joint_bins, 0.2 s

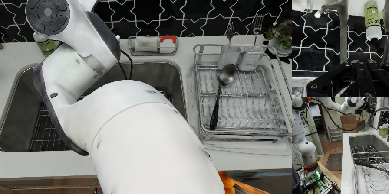R joints 8 -1 -31 -110 -26 155 31, 659 -298 325, 60 -44 -67, 59 81 0, 0. Camera 138 -32 778, 37 -38 -85, -74 -67 -2

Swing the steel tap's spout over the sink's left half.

130 135 132 137 122 121 144 0
